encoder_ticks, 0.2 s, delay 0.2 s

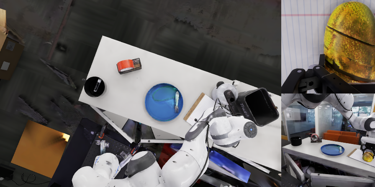R joints -34 48 -8 -75 5 122 -33, 570 -473 19, -3 0 -100, 17 99 0, 74. Camera 487 -8 1003, 4 2 -100, 44 -90 0
1661,2598,1961,1195,2102,3435,1668,74

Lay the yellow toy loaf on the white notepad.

1649,2601,1972,1195,2107,3456,1662,34
